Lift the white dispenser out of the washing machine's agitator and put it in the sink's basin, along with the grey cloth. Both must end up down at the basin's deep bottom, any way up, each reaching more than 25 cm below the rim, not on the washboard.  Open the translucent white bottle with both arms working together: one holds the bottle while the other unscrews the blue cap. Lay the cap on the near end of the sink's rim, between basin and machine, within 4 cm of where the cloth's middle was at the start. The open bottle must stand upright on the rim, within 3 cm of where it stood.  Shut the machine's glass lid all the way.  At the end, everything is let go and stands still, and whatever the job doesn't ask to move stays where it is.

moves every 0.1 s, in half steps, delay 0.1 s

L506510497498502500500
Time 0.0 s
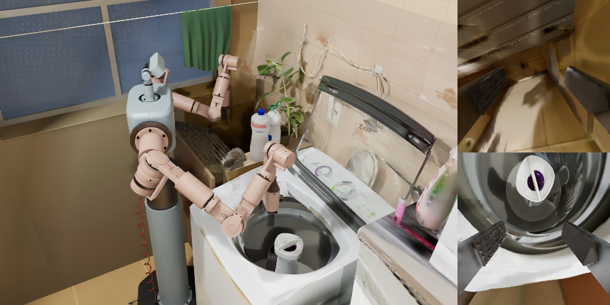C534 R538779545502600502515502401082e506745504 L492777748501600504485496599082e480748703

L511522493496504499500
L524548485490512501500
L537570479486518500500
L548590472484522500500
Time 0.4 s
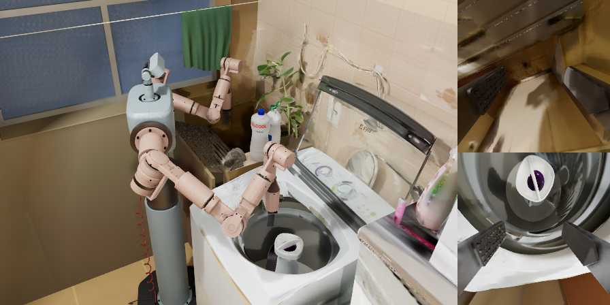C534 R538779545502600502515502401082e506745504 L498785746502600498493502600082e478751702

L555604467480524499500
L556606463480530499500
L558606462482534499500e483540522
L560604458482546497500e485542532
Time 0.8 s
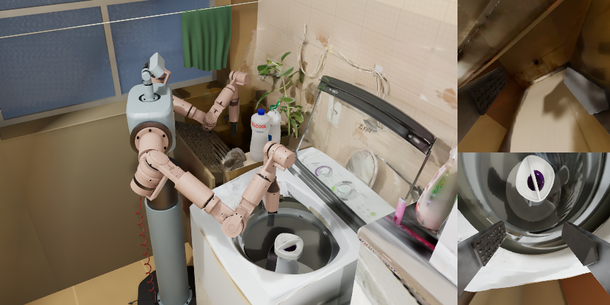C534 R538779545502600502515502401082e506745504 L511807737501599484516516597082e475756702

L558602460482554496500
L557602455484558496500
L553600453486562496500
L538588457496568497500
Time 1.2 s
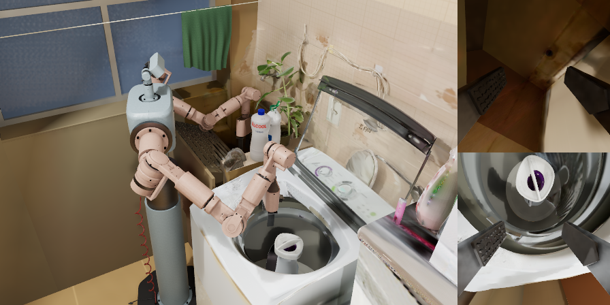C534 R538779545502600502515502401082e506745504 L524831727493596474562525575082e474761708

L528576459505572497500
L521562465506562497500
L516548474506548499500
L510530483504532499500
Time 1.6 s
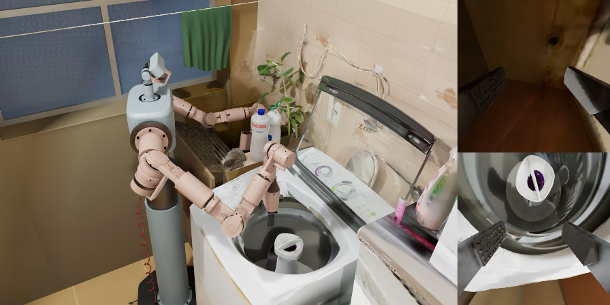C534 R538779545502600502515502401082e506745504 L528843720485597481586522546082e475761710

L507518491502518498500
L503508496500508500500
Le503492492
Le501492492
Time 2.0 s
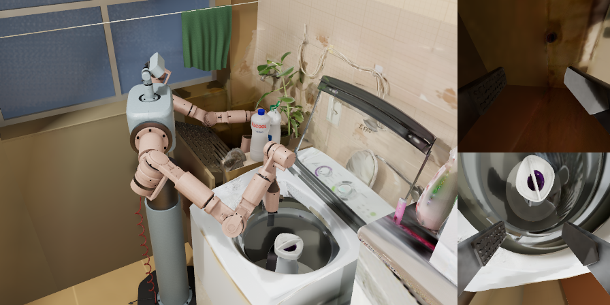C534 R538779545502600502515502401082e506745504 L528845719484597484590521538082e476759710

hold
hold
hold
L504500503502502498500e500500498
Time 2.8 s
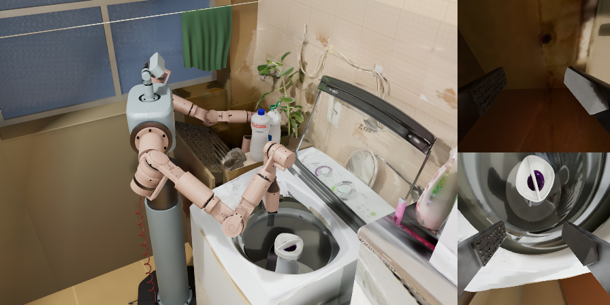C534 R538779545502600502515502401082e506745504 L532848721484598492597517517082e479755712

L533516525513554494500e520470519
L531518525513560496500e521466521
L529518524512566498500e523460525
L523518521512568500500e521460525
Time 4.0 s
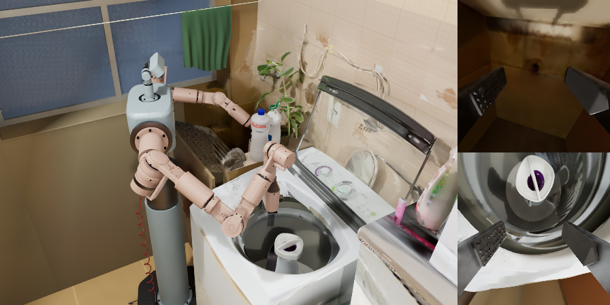C534 R538779545502600502515502401082e506745504 L538858730494598520557520420082e487737723

hold
L504498499
hold
hold
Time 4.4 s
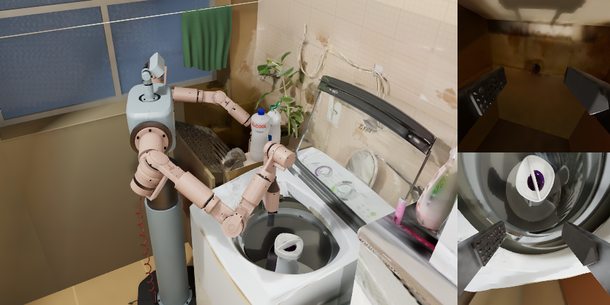C534 R538779545502600502515502401082e506745504 L539857731494598521557520420082e488736723

hold
hold
L502492498504508499500
L506486499508514499500
L514466498517530496500
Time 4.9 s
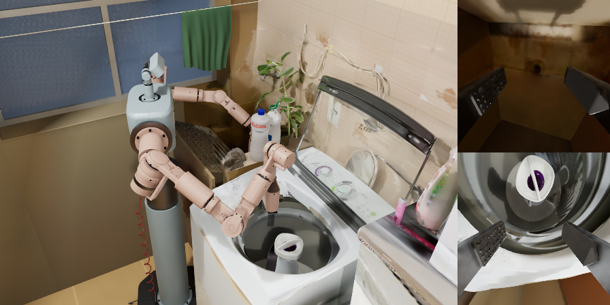C534 R538779545502600502515502401082e506745504 L539856730495597523553522418082e488732721

L518450499525542493500
L515430492529554492500
L516414484532560490500
L500394468523552493500
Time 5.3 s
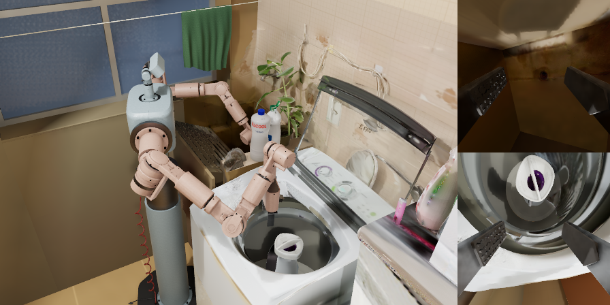C534 R538779545502600502515502401082e506745504 L542844729513590541523537410082e489715714

L485382451513544496500e482368467
L479376447508540497500e474370484
L477378446508540497500
L475382446509538495500
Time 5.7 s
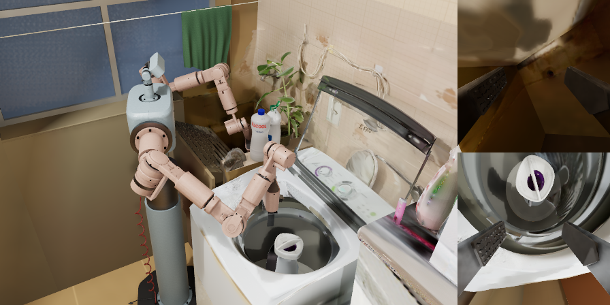C534 R538779545502600502515502401082e506745504 L537820719527587542497544410082e485690707

L470382443510540497500e457396502
L464386438506526501500e465416531
L461392432499512504500
L453396431497508506500
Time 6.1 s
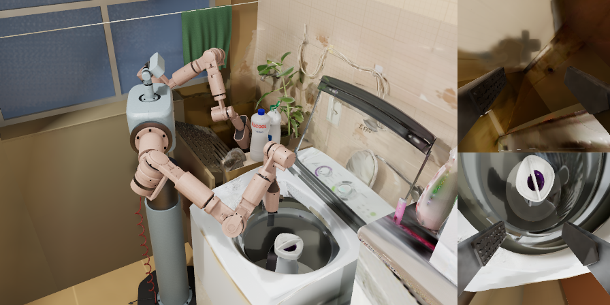C534 R538779545502600502515502401082e506745504 L528795704534586539478548415082e476669708

L451400431497506506500e468448524
L449400430497504508500e474460527
L446404428497504508500
L446406426497504508500
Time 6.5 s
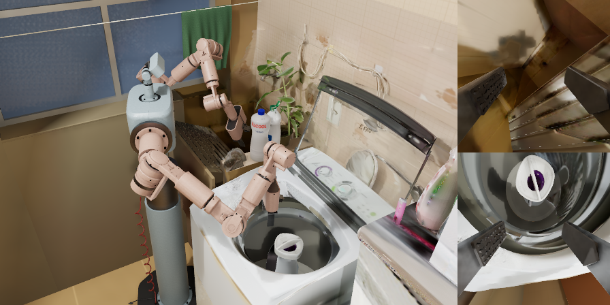C534 R538779545502600502515502401082e506745504 L516775690530588537472545415082e469660710

L449404428497506508500e472472496
L452416412493508509488e484484498
L456430399488510510488
L463452388476512515495
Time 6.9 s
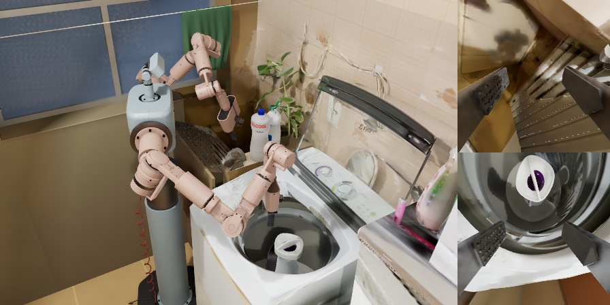C534 R538779545502600502515502401082e506745504 L508760674526591531465539415072e466656709

L473468375466514515500
L477480380468514516500
L479486388469514516500
L483490407474512514500e527532498
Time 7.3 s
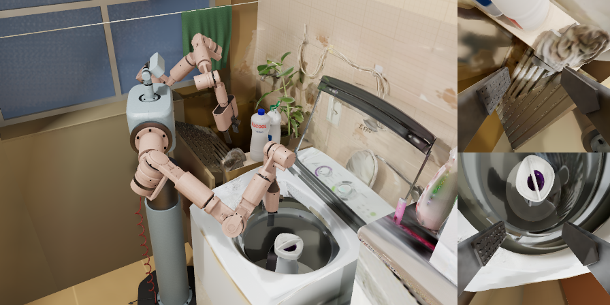C534 R538779545502600502515502401082e506745504 L503754650518598507453515413071e467658709

L486492427481508509500
L489496450487506506500
L494498469493504505500
L498500486
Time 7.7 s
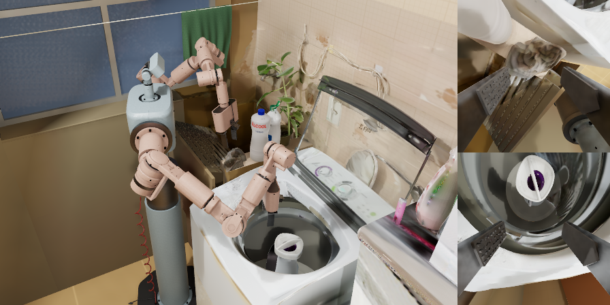C534 R538779545502600502515502401082e506745504 L501753638512599496448503415071e470662708

L499500496
hold
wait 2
R503502505500498500500e502498500
R510506516502490502500e504490503
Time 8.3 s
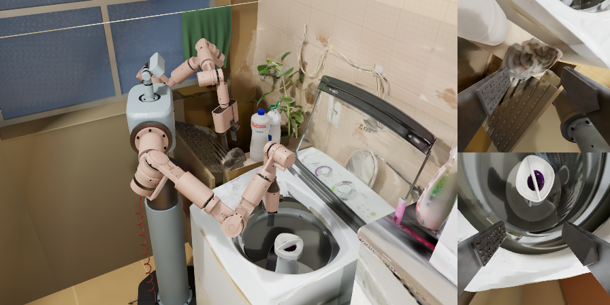C534 R538779545502600502517502402082e506744504 L501753638512599496448502415071e470662707

R518514531501482504500e508480503
R527522540501476506500e512470504
R533528539503474506500e512462504
R540534534501476506500e512456504
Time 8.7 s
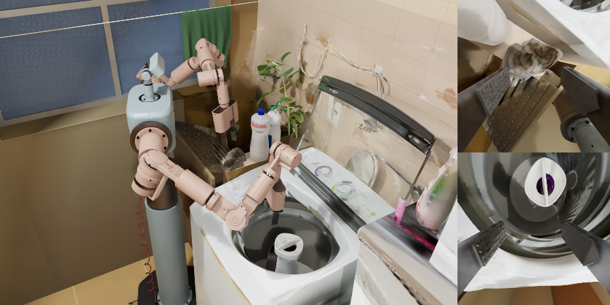C534 R543784552497600504532505406082e508739505 L501753638512599496448502415071e470662707

R547540523499478504500e512452504
R553540509498482500500e510450501
R558538492496488497500e508450499
R560532478497490495500e506452499
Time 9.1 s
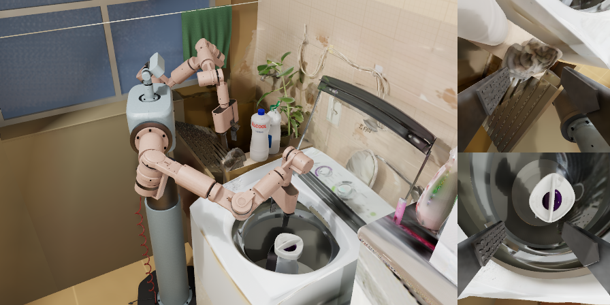C534 R554793555495600502546504411082e510730505 L501753638512599496448502415071e470662707

R557526470495494493500e504460499
R547516468495498493500e504468501
R529508480e502480500
R511502491e502492502
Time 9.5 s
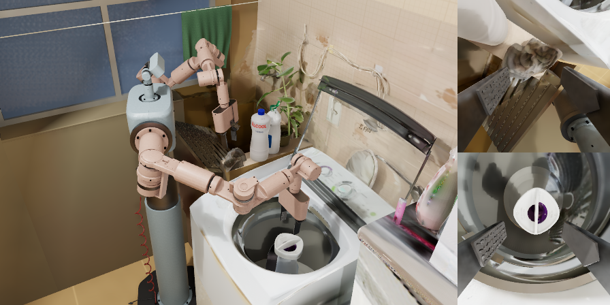C534 R563797549499600500548500413082e511723505 L501753638512599496448502415071e470662707

hold
hold
hold
hold
R500512500500500500460 L502512498
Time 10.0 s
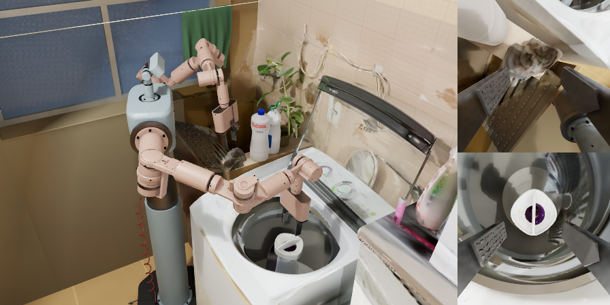C534 R564797549499600500548500413071e511723505 L501753637512599495448502415071e471663707

R500522500500500500460 L506522499
R500544500500502500467 L510540497
R500564500500502500480 L514556498
R498572500500502500491 L512552500
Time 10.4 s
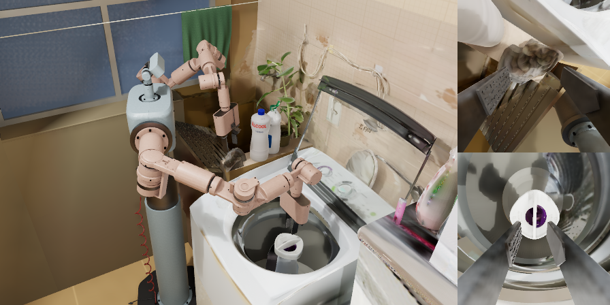C534 R564805550500600500548501412030e510726505 L502760637512599495447501415071e472665707

R498568500 L510540499
R498552500 L506532499
R498542500 L504528499
R498534500 L502522498
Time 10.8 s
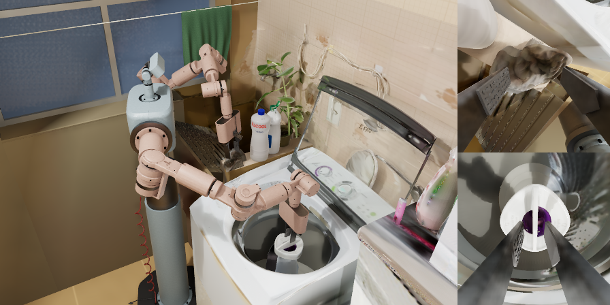C534 R564817550500600501547501412028e509732505 L504767636511599495447501415071e475670706

R498530500 L502518498e511518506
R498526500 L500510500e511516508
R498522500 L500506500
R500512500498500502473 L500502500498500500460
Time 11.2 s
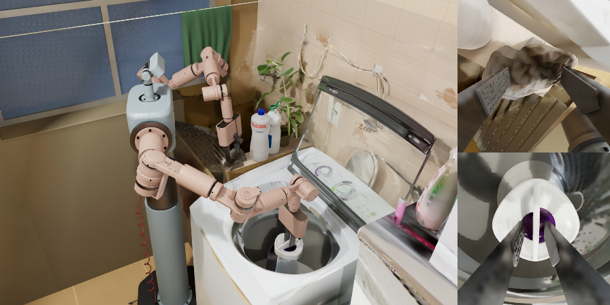C534 R563821550500600501547501412028e509734506 L504770637511599495448502415071e476672706

R500504500498500502473 L500500500498500500460
R500500502500500500494 L500500500500500500460
R500500500500500500495 L500500500500500500461
R500500498500500500495 L500500500500500500462
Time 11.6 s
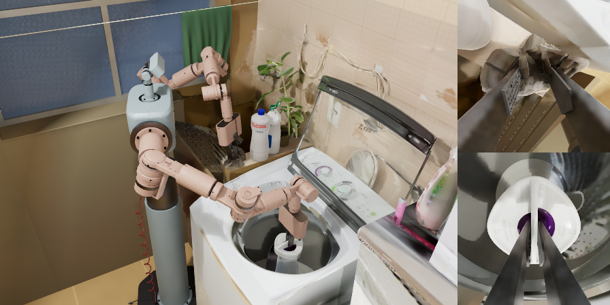C534 R564822549499600499547500412007e509735507 L505770636512599495447502415039e476672706

L500500500500500500462
hold
hold
hold
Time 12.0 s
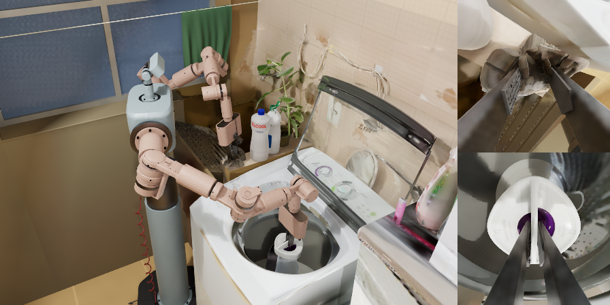C534 R564822549499600499547500412007e509735507 L505770636512599495447502415039e476672706

hold
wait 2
R500486500 L497486504502498500490
R500472500 L495474505504496499490
R500454502 L490446511506494497490
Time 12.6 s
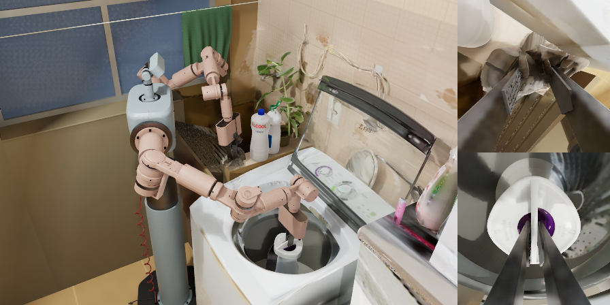C534 R563820549499600499548500412007e510733506 L504768637512599496449503414039e475670706

R502442502 L488420516508492497490
R502422500 L487412533511486495490
R502406498 L485412548511480491490
R504396499 L489426579512466486490
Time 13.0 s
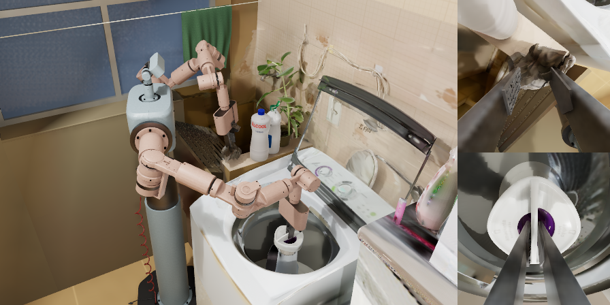C534 R563805549498600499548500412007e511726506 L501751644515599505459511410039e468661707

R504392501 L493438608513454480490
R504390503 L511486611503434476490
R504390503 L528530601494416473490
R499390504506502501494 L542564593490412472490
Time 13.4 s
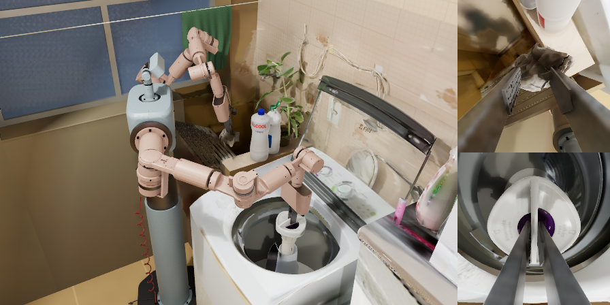C534 R563780549498600499547500412007e512714506 L503750667525595518519514403039e461650713

R495392507510502501494 L547582585488412472490e503500505
R484380512525504506494 L547590583487410474490e515512492
R473372518539506511494 L547590579486412474490
R465370521547508513494 L547594581486410474490
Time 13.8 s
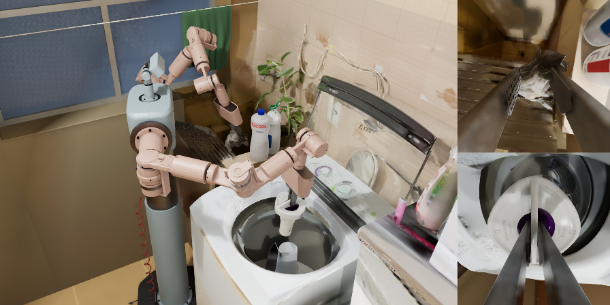C534 R559756553492598520544521413007e511705504 L513768684529592527578493438039e462652711

R460376529549506513495 L545592579487412474490
R443390547550506515495 L546598575492444485490e542546478
R429404563550506515494 L547600571497476494490e552554501
R417432573549504513494 L545604571498490498490
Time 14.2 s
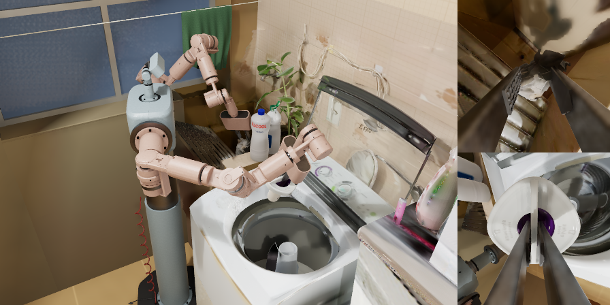C534 R546733564484583554535556425007e507707496 L524788699528590532594481471038e469661707

R410452580547504513494 L543606567498496500490
R406464582546504515495 L543606567
R406466582544504514494 L543606565498498502490
R410470578542504514495 L543608565498496502490
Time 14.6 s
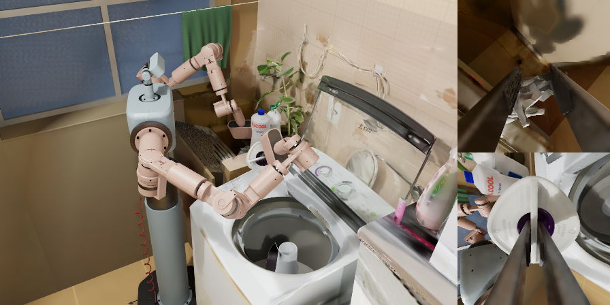C534 R526724582480558579525581447007e501720486 L533810713527591531594481473038e479676709

R415472575539504513494 L543608567498496500490e544588506
R433478559531504510495 L536612558498496500490e536594499
R447482545525504508494 L533614551
R466488530517504506494 L516626527487484506490
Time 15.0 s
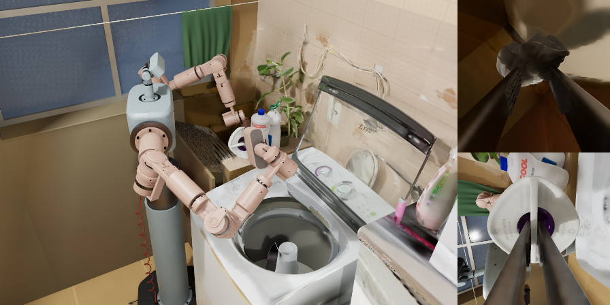C534 R514720594479540589518591464007e496730480 L541829724527591531595480476038e487693713

R477496517510502503494 L501634506474470511490
R491498509 L490632488468464512490
L475632476468464512490
L474620472472466512490e490626541
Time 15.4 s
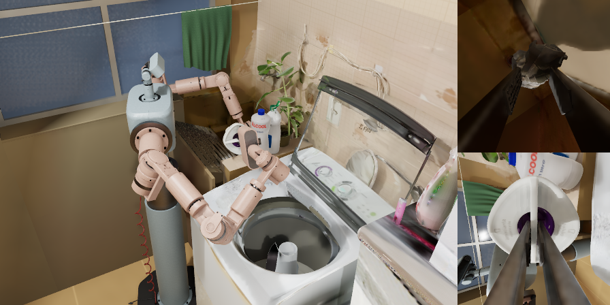C534 R511719596479536591517593468007e494733478 L540859721514598515599485503038e490721725

L477608477476470511490
L479586479481476509490
L484568486485482508490
L490556488487484506490
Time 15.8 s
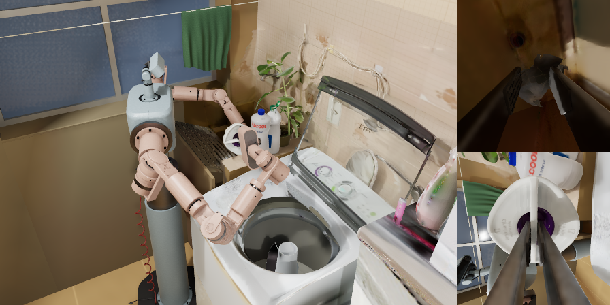C534 R511719596479536591517593468007e494733478 L538875717507600503598492519037e486742729

L490552488489484505490
L491540491494488503490
Re497490495 L495528493495492503500
Re497490495 L495516495498496502540
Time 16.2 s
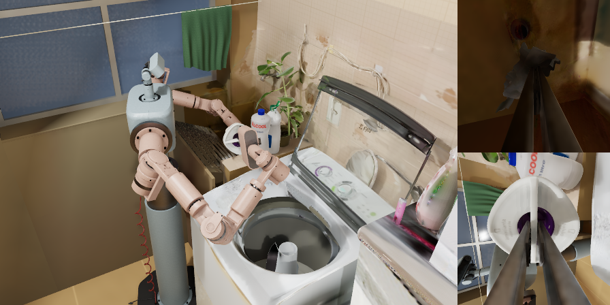C534 R511719596479535591517593468007e494732478 L538881716505600500596495526000e482751727

L495508495498498500540
L500500500500500500540
L502500500500500500540
L502500500500500500528
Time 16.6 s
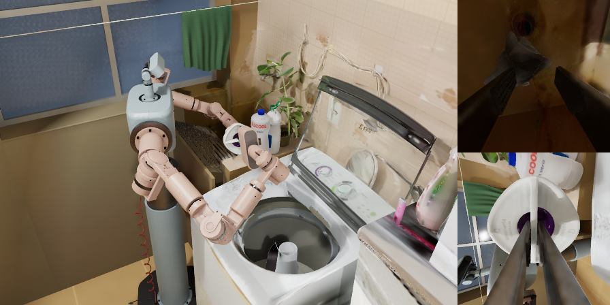C534 R511720596479535591516593468007e493732477 L537882716505600499596496527077e480754726

L500498500500500500509
hold
hold
hold
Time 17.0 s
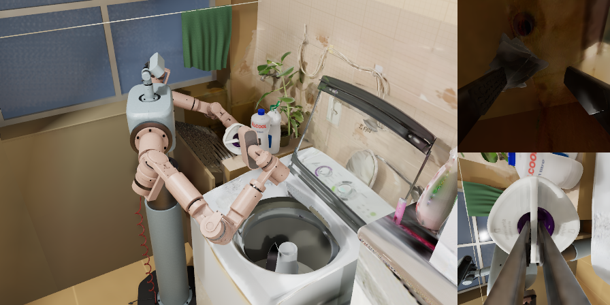C534 R511719596479535591516593468007e493732477 L537882715504600498596496527081e480754726

hold
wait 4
L502492500504508501500
L504482501506516499500
L510456499514538498500
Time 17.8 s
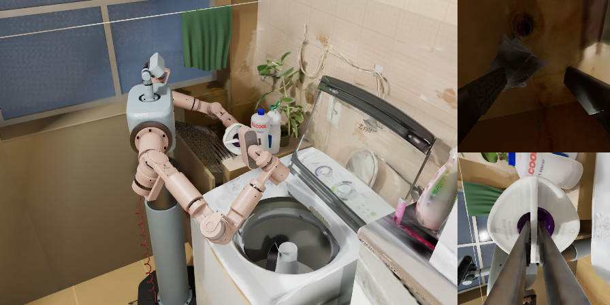C534 R511719596479535591516593468007e493732477 L536880714504600501598495518081e483748726

L518436504523554497500
L523416505529568496500
L524404501533580497500
L528396502535584497500
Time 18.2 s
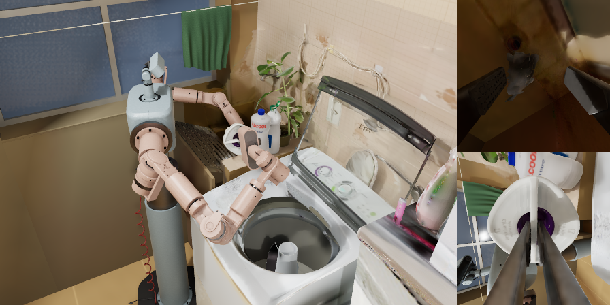C534 R511719596479535591516593468007e493732477 L540863715512598519594496465081e488730722

L532396502535582497500
L528398500535584497500
L526398500533582495500
L523398497533582495500
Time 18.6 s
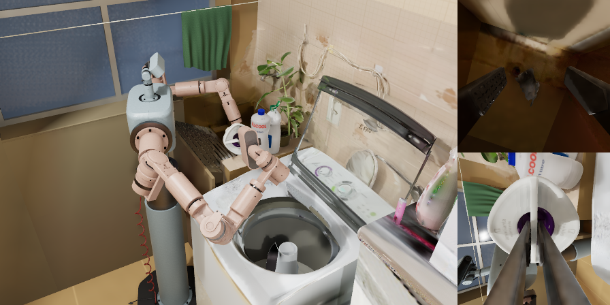C534 R511719596479535591516593468007e493732477 L544845715527592529562507422081e490712716

L519400493535582497500e488406484
L506390483539586508500e483408494
L494386473542584520500
L485380464543582522500
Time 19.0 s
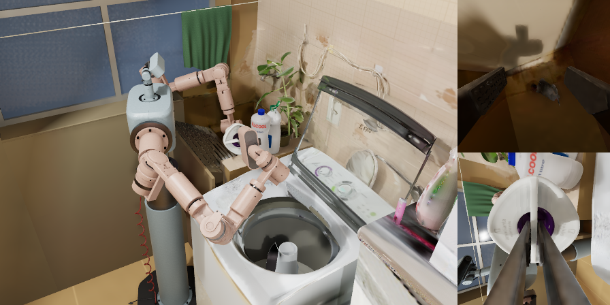C534 R511719596479535591516593468007e493732477 L545824713541585532501535406081e486692711

L474382458543578522500e466410495
L456390455537568525500e466420511
L444398454531556527500
L434400450531554527500
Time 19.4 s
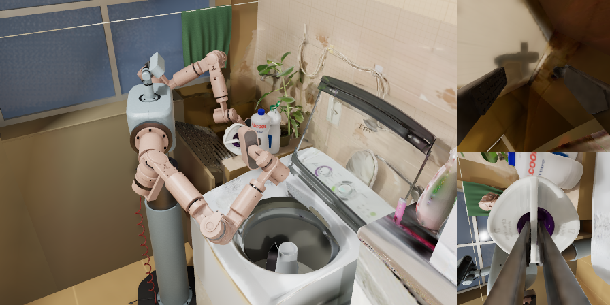C534 R511719596479535591516593468007e493732477 L537801704542584534447553434081e479675709

L430402450531552527500e466444509
L428404450531552527500e473458516
L429406448531554527500
L436406440521544523500
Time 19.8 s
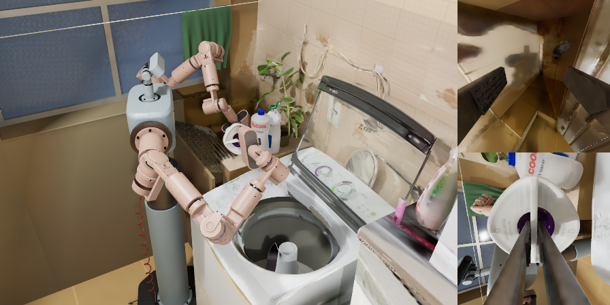C534 R511719596479535591516593468007e493732477 L522781693539584538416549476081e472664710

L445406434509532519500e476470511
L452406427494516515500e484476526
L457410421482502512500
L463408418480500511500
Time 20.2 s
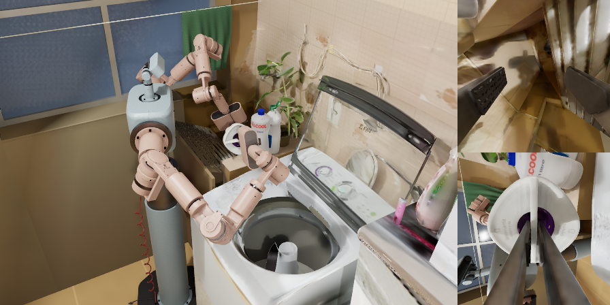C534 R511719596479535591516593468007e493732477 L511762679533589532408538488081e467657712

L463408416480500511500
L463408416478498511500
L463408416478498511500e487488492
L466412414480498511500e488494482
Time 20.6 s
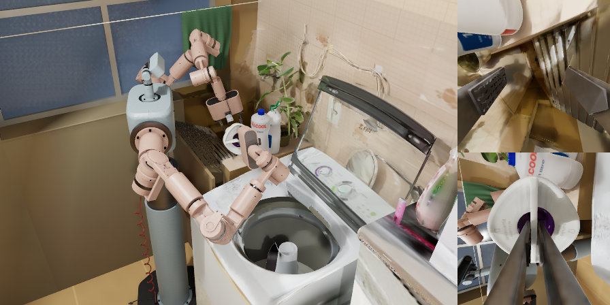C534 R511719596479535591516593468007e493732477 L503743661525595518406528482081e463653712

L466414412480500511500
L483432409471498502500
L499450407462496495500
L507466422465498493500
